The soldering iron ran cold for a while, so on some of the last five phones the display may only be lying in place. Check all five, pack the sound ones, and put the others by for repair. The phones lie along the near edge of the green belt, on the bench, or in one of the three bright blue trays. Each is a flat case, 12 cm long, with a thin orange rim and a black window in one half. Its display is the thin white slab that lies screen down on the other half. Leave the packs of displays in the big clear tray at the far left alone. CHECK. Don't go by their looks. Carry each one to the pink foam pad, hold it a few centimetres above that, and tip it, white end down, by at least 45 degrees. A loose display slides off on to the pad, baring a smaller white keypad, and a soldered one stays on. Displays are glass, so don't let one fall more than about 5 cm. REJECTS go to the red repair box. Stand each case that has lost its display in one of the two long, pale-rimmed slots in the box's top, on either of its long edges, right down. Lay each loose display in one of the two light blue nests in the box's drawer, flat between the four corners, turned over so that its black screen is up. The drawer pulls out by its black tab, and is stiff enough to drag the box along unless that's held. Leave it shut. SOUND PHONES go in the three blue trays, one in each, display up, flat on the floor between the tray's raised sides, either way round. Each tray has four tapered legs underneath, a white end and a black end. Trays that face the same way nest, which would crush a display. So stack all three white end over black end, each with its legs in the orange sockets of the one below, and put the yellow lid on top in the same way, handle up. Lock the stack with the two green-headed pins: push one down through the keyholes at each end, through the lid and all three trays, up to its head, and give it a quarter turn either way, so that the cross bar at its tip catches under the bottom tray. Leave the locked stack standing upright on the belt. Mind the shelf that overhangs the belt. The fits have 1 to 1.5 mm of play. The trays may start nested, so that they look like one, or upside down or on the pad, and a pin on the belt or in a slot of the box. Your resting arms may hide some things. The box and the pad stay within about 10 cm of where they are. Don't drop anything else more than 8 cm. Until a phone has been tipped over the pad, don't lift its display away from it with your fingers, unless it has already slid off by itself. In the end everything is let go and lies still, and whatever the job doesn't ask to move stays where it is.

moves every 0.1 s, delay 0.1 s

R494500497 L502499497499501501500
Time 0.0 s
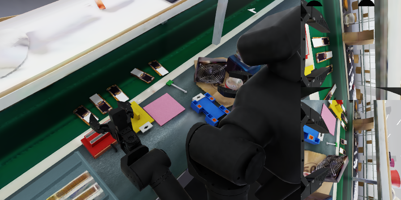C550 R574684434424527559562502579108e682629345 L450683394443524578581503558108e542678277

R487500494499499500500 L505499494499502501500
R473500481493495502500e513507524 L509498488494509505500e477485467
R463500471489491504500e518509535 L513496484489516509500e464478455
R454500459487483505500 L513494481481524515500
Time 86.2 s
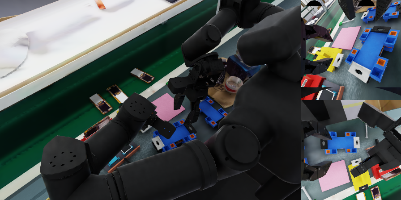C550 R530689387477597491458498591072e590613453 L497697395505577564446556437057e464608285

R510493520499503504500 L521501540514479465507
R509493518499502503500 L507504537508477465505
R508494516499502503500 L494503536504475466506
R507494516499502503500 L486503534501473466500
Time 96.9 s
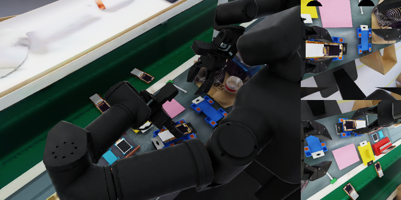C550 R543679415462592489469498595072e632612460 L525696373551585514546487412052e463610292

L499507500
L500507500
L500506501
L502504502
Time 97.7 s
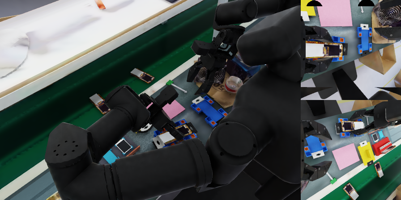C550 R543679415462592489469498595072e632612460 L526699374554583515545486412052e463612293

L497502504
L499502503508500503490
L501503502515500506490
L504503497509500503490
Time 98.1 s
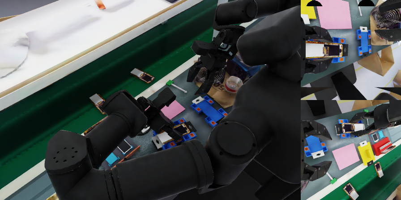C550 R543679415462592489469498595072e632612460 L525701376552582523546495411052e463613290

L504503496
L501502499
L501502499
L500500500
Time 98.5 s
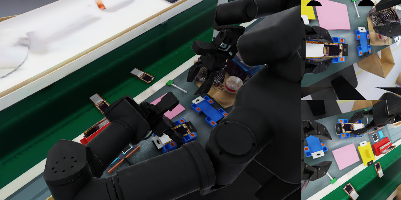C550 R543679415462592489469498595072e632612460 L526701375551582527546500411052e464614286

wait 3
L500500500500500500520
L500500500500500500520
L500500500500500500516
L500500500500500500507
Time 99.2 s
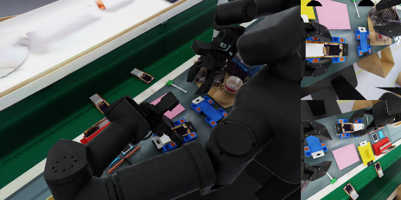C550 R543679415462592489469498595072e632612460 L526701375551582526546500411066e464614286

hold
hold
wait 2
L499496500
L497492499
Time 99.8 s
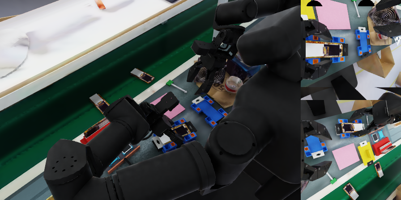C550 R543679415462592489469498595072e632612460 L526701375551582526546500411070e464614285

L494480498
L492471498
R499512495506489501500 L482474499
R499525489512478502500 L474482497
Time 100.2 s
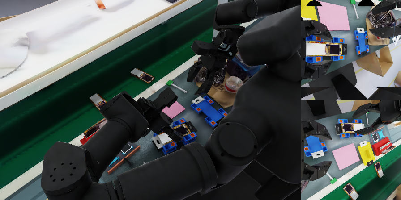C550 R542680416461592490466496594072e631613460 L524694373552582525546499411070e465612282

R499528481513469500500 L475492498
R497525482513465498500 L480497500
R497519485511465497500 L484499499
R501519486510466495500e484478503 L484500499
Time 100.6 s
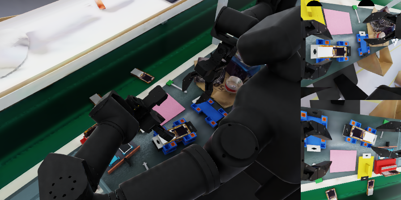C550 R541690411465593491432481571072e623616460 L515690372551582526546499411070e467611276

R508519488509460492500e490459504 L484500498
R516520492508455489500 L482500497
R527517500504452487500e505460501 L480500498
R534514506501454486500 L480500498
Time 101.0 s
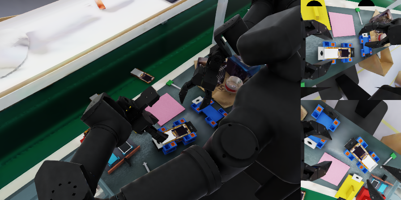C550 R543696405481597483403485521072e619606460 L509690371551582526546499411070e468611274

R536509512497458488500 L481500498
R534506512493460489500 L482500498
R532504513490466492500 L482500498
R529504512489470494500e497513501 L482500498
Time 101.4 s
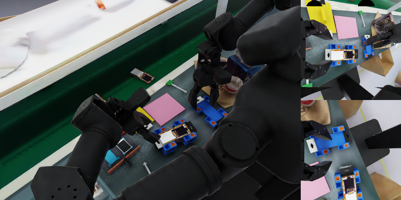C550 R557699406510596474408499461072e621600460 L502690370551582526546500411070e469611273

R522508509493483496500e499514501 L483500498
R513510505496493498500 L484500497
R507505502498497499500 L490500498
R502502502 L496500500
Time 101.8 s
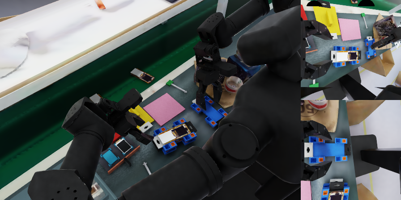C550 R564701409521593469419499441072e621603461 L496690369551582526546500411070e469611272

hold
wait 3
R501503499
R501505499
R501511498
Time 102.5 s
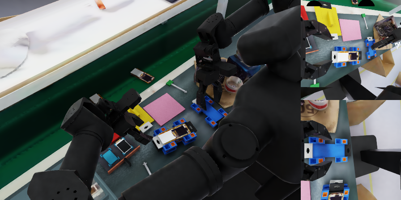C550 R565702409522592469419499441072e621604461 L495690369551582526546500411070e469611272

R501516498
R503518497
R503518497
R502514498
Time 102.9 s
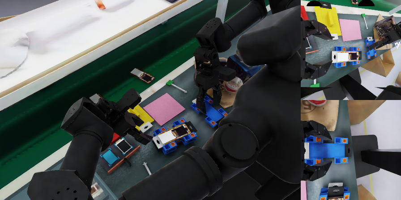C550 R565708408522592469419499441072e620606460 L495690369551582526546500411070e469611272

R501509499
R500504500500500500468
R500502500501500500468
R500501500500500500475
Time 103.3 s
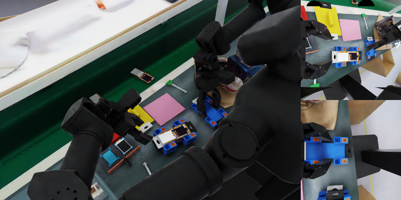C550 R566711408522592469419499441060e619608460 L495690369551582526546500411070e469611272

R500501499500500500488
R500501499500500500488
R500500500500500500488
hold
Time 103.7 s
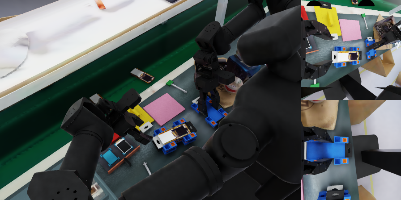C550 R566711408522592469419499441053e619608460 L495690369551582526546500411070e469611272

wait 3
R499494499
R498487498
R488474491498510502490
R479464486496520504490
R471463480494531505490
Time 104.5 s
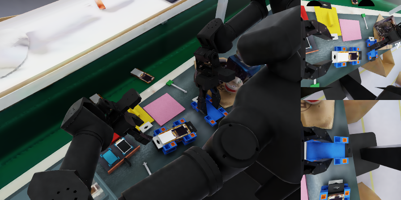C550 R563704405518592465414498449053e621606460 L495690369551582526546500411070e469611272

R465466477494538505490
R462471475494540502490e517504498
R459475474495540500490e498507500
R459483473496539498490
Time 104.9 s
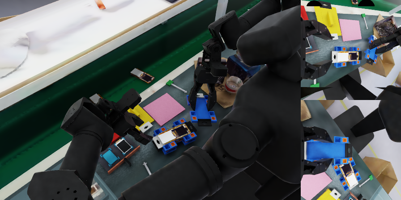C550 R548692397491589455400492503053e628605460 L495690369551582526546500411070e469611272

R461489474498536497490
R464494478500532496490
R467496480500529496490
R470499483501528497490e452530490
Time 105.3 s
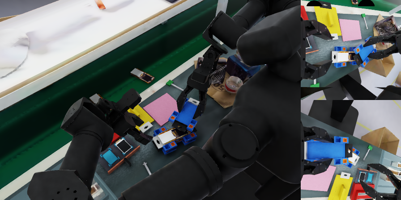C550 R534690388473589463416497554053e613609460 L495690369551582526546500411071e469611272

R474501486501525497490e458529487
R484501489500516497490
R484504491500517497490
R480507492502522496490
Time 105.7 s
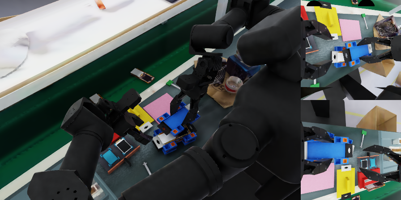C550 R525690384467591475437499578053e598617455 L495690369551582526546500411071e469611272

R484511490501516496490
R489512493501508498490
R495507497500504499490
R499502498
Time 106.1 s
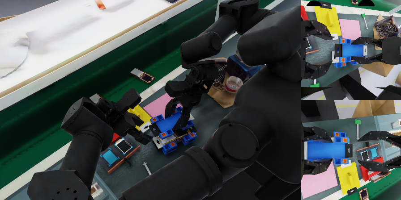C550 R520694381466592483453499588053e589619451 L495690369551582526546500411071e469611272

hold
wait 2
R503499495
R507499490500499500490
R509502485
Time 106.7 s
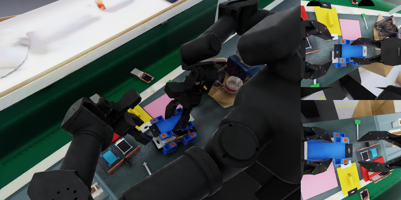C550 R520694380466593483454499589053e589620451 L495690369551582526546500411071e469611272

R508505484
R507506488
R505505492
R502502496
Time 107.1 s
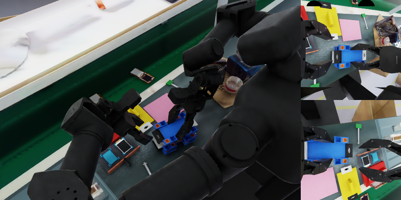C550 R523696375466593483453499588053e587622450 L495690369551582526546500411071e469611272

R501501498
hold
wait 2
R500503500
R500506500
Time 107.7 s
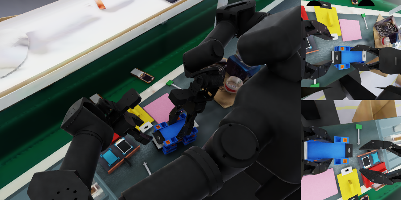C550 R523696374466593483453499588053e587622450 L495690369551582526546500411071e469611272

R501505499
R500505500
R499506500
R500504500
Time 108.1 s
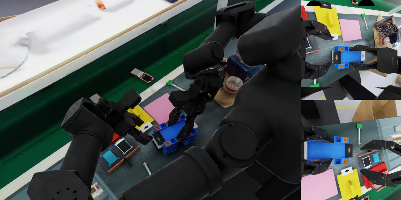C550 R523698374466593483453499588053e588623449 L495690369551582526546500411071e469611272

hold
R500500500
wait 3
R500500500500500500521
R500500500500500500521
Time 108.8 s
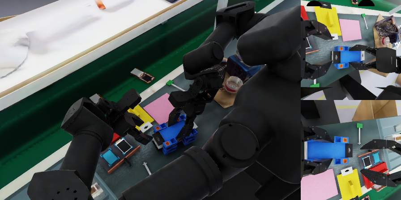C550 R523699375466593483453499588054e588624449 L495690369551582526546500411071e469611272

R501496500500500500517
R501492501500500500507
R502481502
R504473504
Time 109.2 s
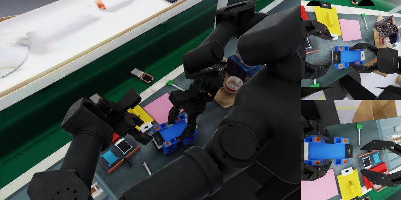C550 R524697374467593483453500588072e588622450 L495690369551582526546500411071e469611272

R494473518504506504500
R484477532507512506500
R476492547509521509500
R470504557511528513500
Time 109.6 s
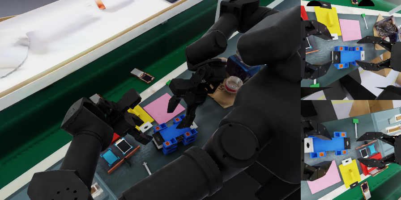C550 R520687383459591493465491593072e590618452 L495690369551582526546500411071e469611272

R475514561508527511500e520526502
R479515558505523510500e522526501
R478514563503521510500
R480514562501519509500
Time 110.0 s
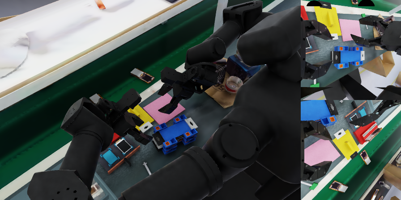C550 R508691408446582520503478598073e597625453 L495690369551582526546500411071e469611272

R481514566500518509500
R481514566499517509500
R483514567498517508500
R484514567497517508500e514517496
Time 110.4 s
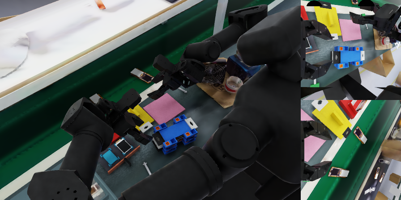C550 R499696433442575533529481594073e604630454 L495690369551582526546500411071e469611272

R485514567495517509500e511519495
R486517566493518509500
R489516561493515507500
R490515553494512505500
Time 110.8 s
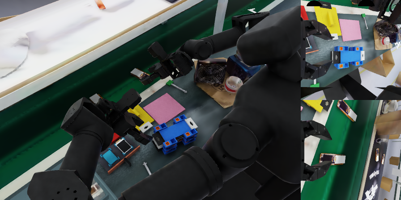C550 R491702458442571540551494586073e607635452 L495690369551582526546500411071e469611272

R494512535496508503500
R496511520498504501500
R498507507
R500502503e500505498
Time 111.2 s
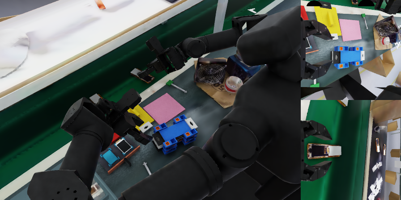C550 R489707471443571542559500581073e606637451 L495690369551582526546500411071e469611272

hold
hold
hold
hold
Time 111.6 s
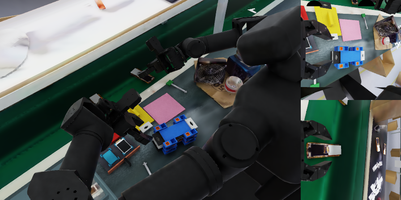C550 R489707472443571542559500580073e606638451 L495690369551582526546500411071e469611272

R499502500
R499505500
R498513501
R497519503
R498517502
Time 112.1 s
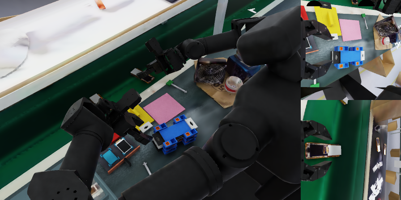C550 R488710472443571542559500581073e605639450 L495690369551582526546500411071e469611272

R499511502
R499505501500499500467
R500502501500499500467
R501501501500500500473
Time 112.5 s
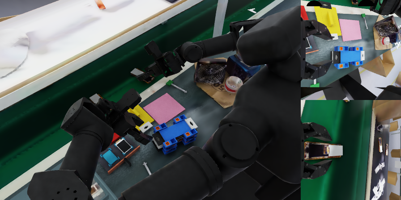C550 R487714472443571541559500581059e604640449 L495690369551582526546500411071e469611272

R501501501500500500489
R501501501500500500489
R501501501500500500489
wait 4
R503495498
R505489494
R513482478500499500490
